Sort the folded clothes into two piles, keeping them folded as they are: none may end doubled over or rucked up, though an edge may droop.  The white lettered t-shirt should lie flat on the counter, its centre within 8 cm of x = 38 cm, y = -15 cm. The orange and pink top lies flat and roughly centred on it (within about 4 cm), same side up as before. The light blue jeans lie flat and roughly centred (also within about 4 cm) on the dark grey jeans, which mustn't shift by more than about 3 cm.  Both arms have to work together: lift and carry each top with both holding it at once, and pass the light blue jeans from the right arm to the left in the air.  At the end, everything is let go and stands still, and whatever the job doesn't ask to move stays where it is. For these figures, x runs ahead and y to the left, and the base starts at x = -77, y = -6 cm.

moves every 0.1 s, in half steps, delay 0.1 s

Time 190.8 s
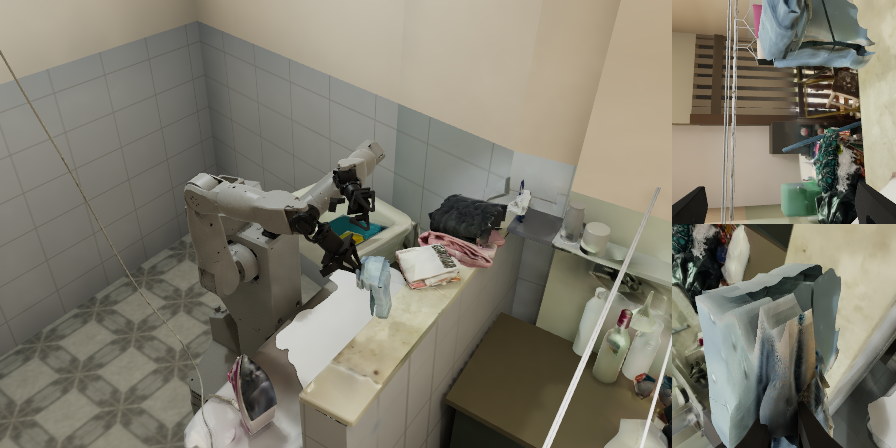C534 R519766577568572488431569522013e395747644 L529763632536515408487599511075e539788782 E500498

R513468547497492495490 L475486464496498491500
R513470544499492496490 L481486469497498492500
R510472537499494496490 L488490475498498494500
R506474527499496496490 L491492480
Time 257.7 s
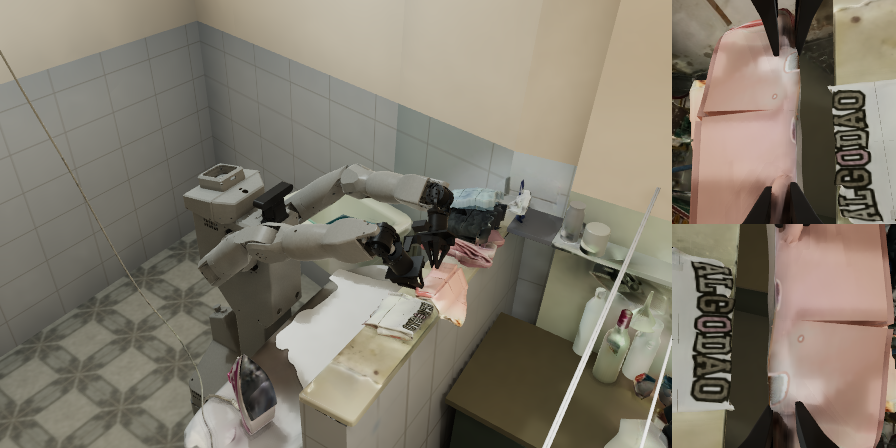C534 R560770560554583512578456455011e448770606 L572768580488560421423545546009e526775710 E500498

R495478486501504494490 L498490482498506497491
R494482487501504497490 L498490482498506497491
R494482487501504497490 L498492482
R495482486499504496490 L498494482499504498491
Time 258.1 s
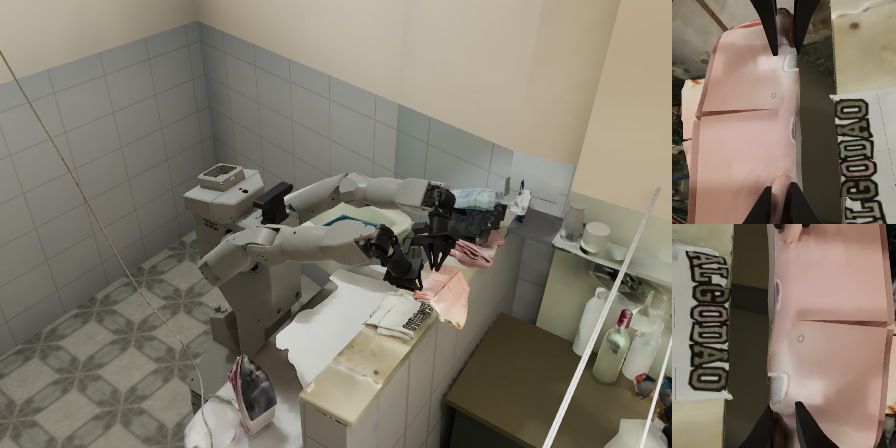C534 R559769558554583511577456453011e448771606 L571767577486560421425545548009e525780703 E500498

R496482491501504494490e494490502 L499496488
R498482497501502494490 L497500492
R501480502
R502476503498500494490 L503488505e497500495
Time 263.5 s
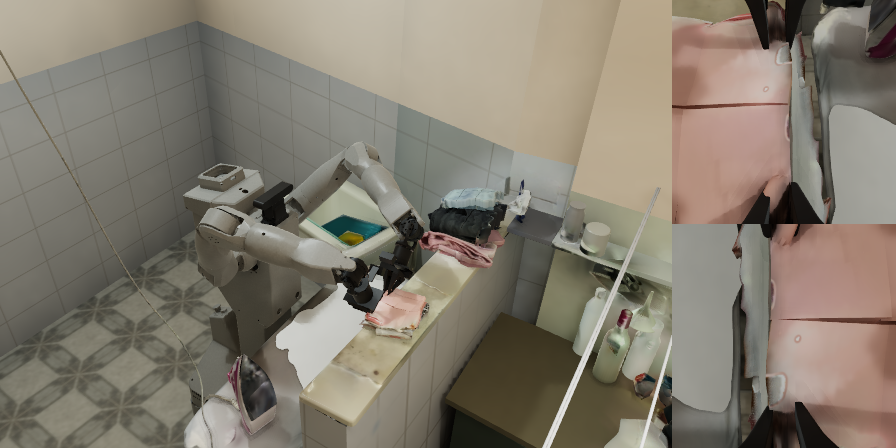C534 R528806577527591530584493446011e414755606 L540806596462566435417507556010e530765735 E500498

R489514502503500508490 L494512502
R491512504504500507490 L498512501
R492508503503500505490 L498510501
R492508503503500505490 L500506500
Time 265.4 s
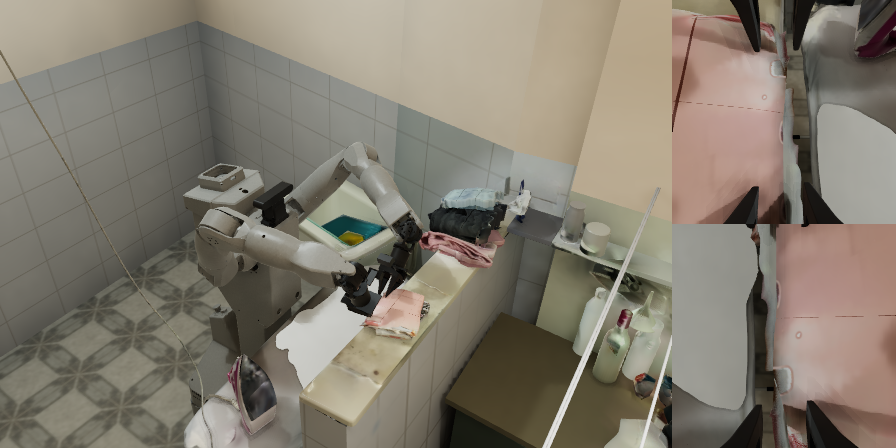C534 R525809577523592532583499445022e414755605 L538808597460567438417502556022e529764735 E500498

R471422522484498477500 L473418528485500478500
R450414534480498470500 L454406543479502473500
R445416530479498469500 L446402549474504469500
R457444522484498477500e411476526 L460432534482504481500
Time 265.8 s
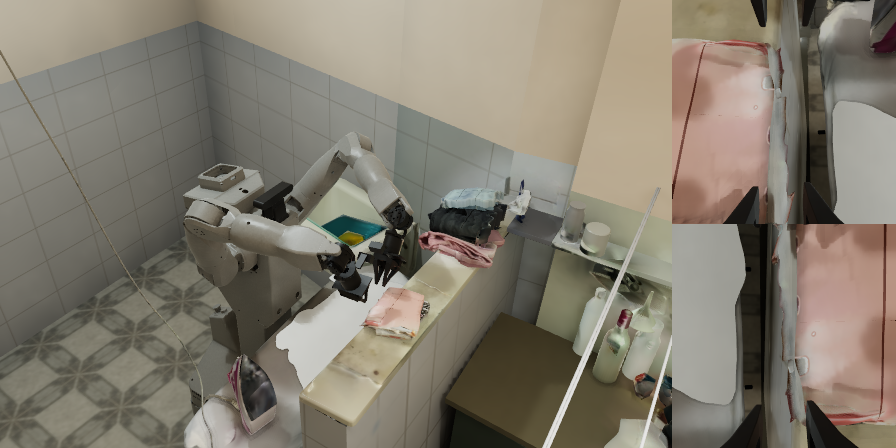C534 R521798580532591525582486444022e404750610 L535800600470568433417516554022e524758742 E500498

R458446524484496477500e413482525 L460436534485504481500
R472460519489496483500 L476456518489502488500
R464454522487496480500 L461450531488504482500e483480553
R475458517489498483500 L475448520487504487500e491488540
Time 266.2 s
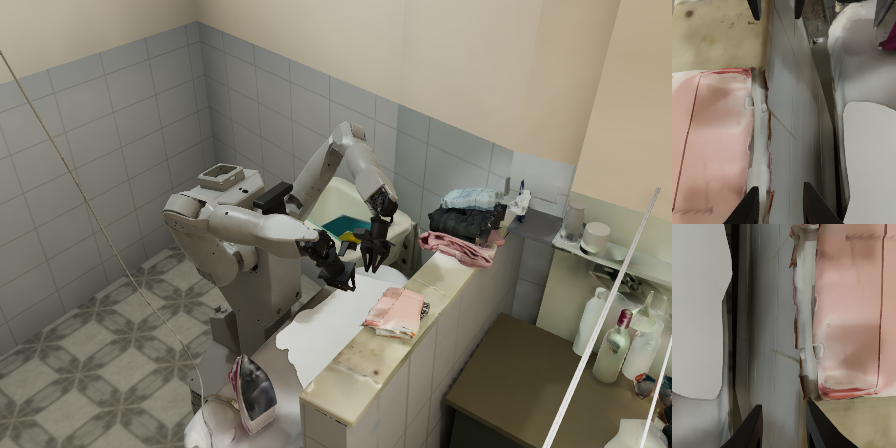C534 R513791584544588517580471447022e388747614 L528792606478566428421531553022e519752752 E500498

R470460520490498485500 L474450525488504489500
R475458520490498482500 L476450521487502487500
R485470513492498488500 L475464517492504491500
R491478508497496495500 L482470510495504496500
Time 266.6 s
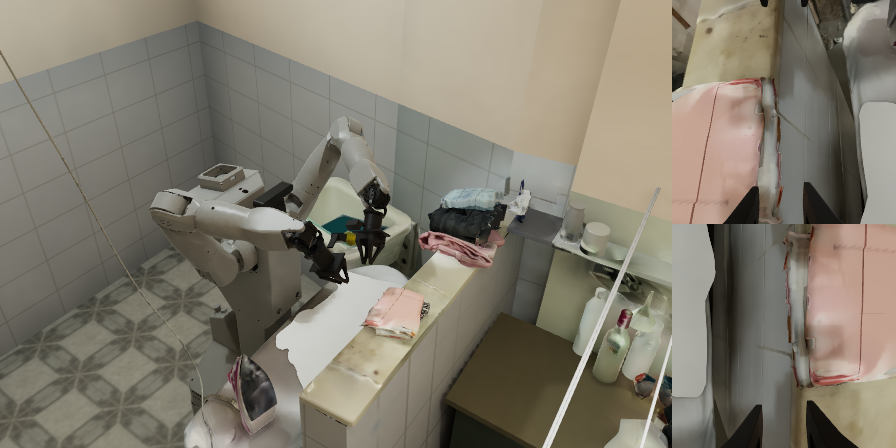C534 R507784586553584511575459449022e377747617 L525787610485562423424542549022e516750759 E500498

R501488502 L492472503
R504492502 L494478502
R502490503 L494478502
R502490503 L494480502
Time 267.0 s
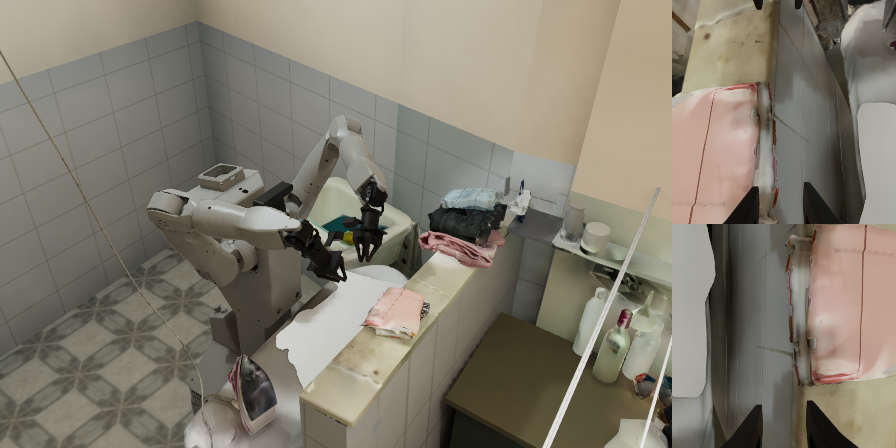C534 R506784586554583511575458449022e375747617 L523785611485562423425543550022e515749760 E500498

R501490502 L496484501
R501492502 L497486499
R501494502 L497490499
R501496502 L498494501
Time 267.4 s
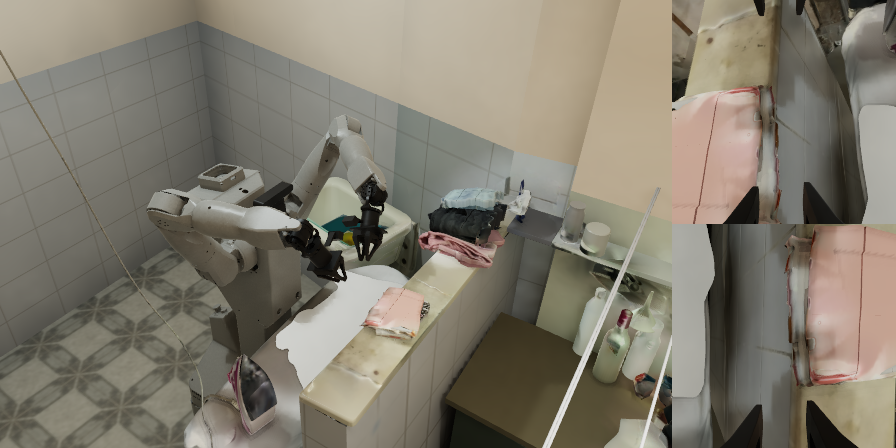C534 R507784586554583511576457450022e375747617 L523784611484561422425544550022e516749761 E500498

R501496502 L498496501
R500496500
R500496500
hold
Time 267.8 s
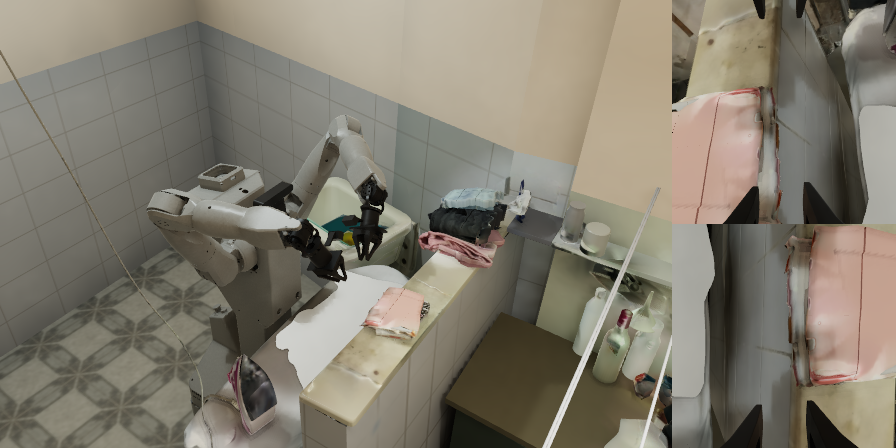C534 R507784586554583511576457450023e375747617 L523784611484561422425544550022e515749761 E500498

R500496500
R500496500
hold
hold
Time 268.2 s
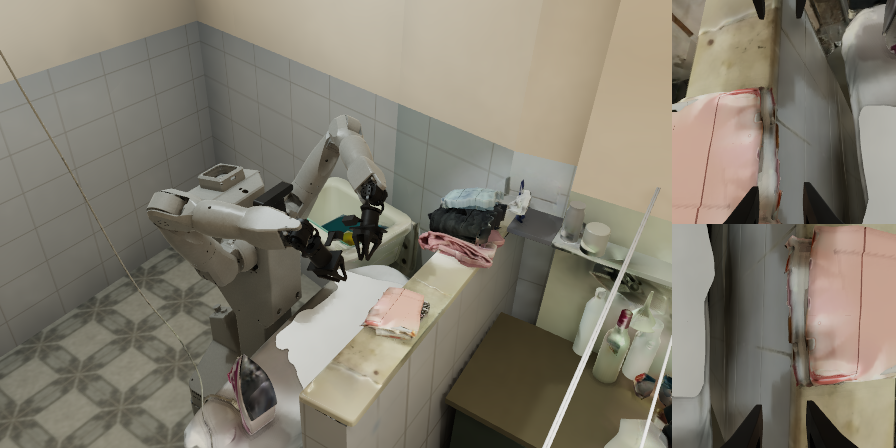C534 R507784586554583511576457450023e375747617 L523784611484561422425544550022e515749761 E500498

hold
hold
hold
hold
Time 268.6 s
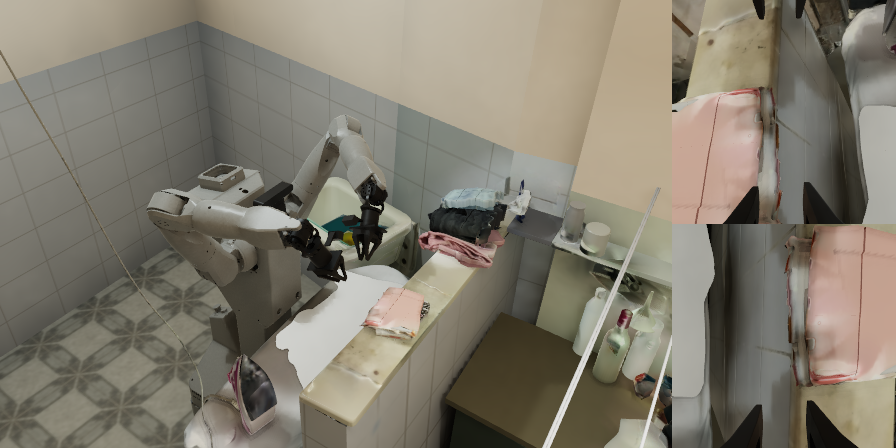C534 R507784586554583511576457450023e375747617 L523784611484561422425544550022e515749761 E500498

hold
hold
hold
hold
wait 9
done
